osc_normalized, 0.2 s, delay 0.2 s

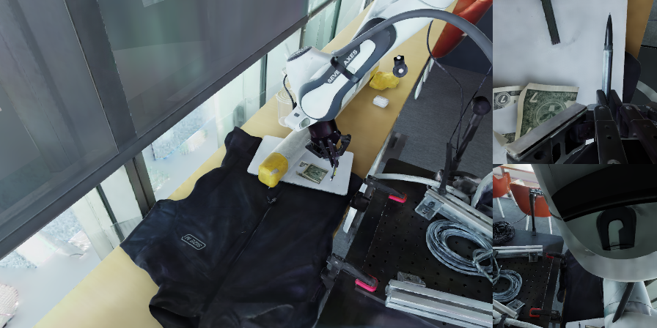R 477 -186 64, -42 -8 -91, -88 -22 42, 8. Camera 298 551 747, 40 -60 -69, -83 -55 0

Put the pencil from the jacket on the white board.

[-0.014, -0.017, -0.026, 0.003, -0.004, -0.005, 1.00]
